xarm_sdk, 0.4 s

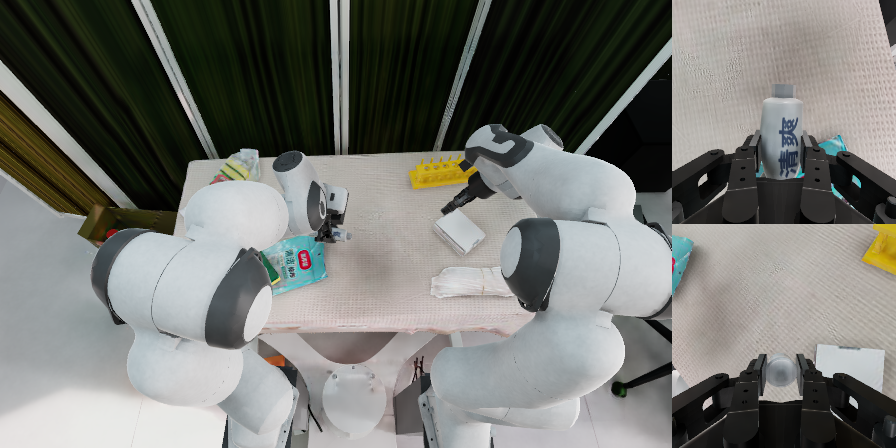R 494 -247 171, -3 46 -89, 67 -65 -36, 26. L 413 87 141, -1 -28 -96, -99 14 -3, 31. Camera -98 43 1098, 49 3 -87, 5 -100 -1
right.set_servo_cartesian([494.0, -247.0, 170.6, -158.2, -17.1, 39.5])
right.set_gripper_position(261)
left.set_servo_cartesian([413.0, 86.6, 141.3, -178.1, -16.0, -98.3])
left.set_gripper_position(307)

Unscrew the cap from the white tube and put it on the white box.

right.set_servo_cartesian([496.8, -287.5, 142.2, -169.5, -8.7, 42.5])
right.set_gripper_position(3)
left.set_servo_cartesian([372.5, 147.9, 115.8, -179.0, -5.3, -103.4])
left.set_gripper_position(0)
